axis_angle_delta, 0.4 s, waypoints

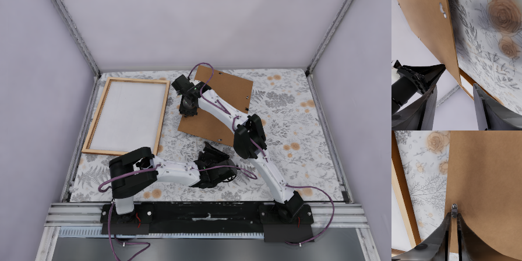R 426 86 71, 42 16 -89, -12 -97 -23, 7. L 244 0 81, 82 -11 -56, -49 38 -78, 47. Camera -158 19 959, 49 2 -87, 1 -100 -2

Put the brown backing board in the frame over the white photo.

right position: -0.7 -0.2 1.5; rotation: -0.10 0.19 -0.98 3.0; gripper: 0.0
left position: 0.6 -0.6 -3.0; rotation: -0.39 -0.91 -0.11 13.6; gripper: 4.8
